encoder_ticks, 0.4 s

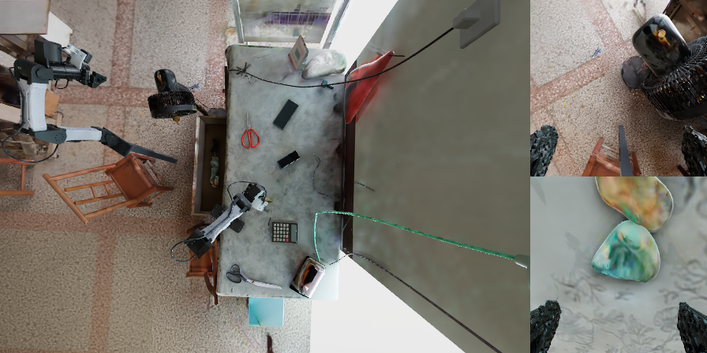R joints -13 66 37 -53 -1 70, 187 -441 307, 14 -2 -99, -98 -11 -14, 89. L joints 13 76 98 -84 6 9, 272 445 559, 48 0 -88, 2 -100 2, 94. Camera 265 -482 1540, 4 3 -100, 55 -83 0
1900,2799,2473,1447,2041,2848,89,2192,2913,3167,1092,2122,2155,94

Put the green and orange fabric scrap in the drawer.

1856,2778,2447,1524,2041,2892,90,2192,2913,3167,1092,2122,2155,94
